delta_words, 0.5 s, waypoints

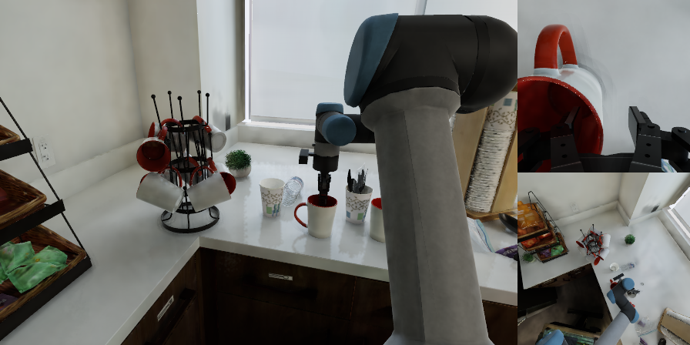R 204 432 887, 0 100 -6, 19 6 98, 43. Camera 515, 0 35 94, 100 -1 0

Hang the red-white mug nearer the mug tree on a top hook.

R left 2 down 1 near 1 tipaway 0 open 1
